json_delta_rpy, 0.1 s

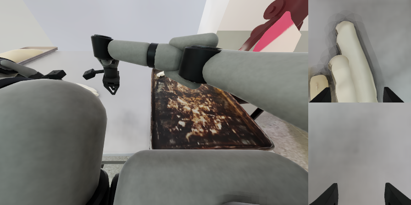R 451 277 115, -4 19 -98, 97 24 1, 37. L 402 486 113, 4 -48 -88, -100 -8 0, 41. Base. Camera 66 61 422, 70 0 -72, 0 -100 0

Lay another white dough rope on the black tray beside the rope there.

{"right": {"grip": 0.40}, "left": {"grip": 0.47}, "base": {"forward": 0.0, "left": 5.1, "turn_left": 0.0}}
